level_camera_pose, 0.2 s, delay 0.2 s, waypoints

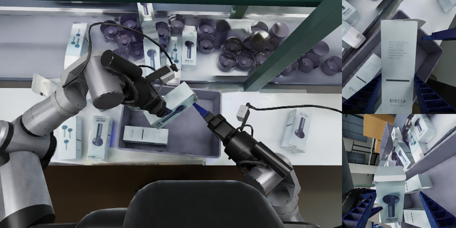R 117 652 184, -52 37 77, 43 89 -13, 86. L 2 645 202, 54 84 8, 51 -25 -83, 61. Camera 884, 3 97 25, 100 -3 0
R529663296448537577543589487086 L500661300554584508551475417061

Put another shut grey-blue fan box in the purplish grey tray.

R541667297454549575551583477085 L496665300549587504541481411058
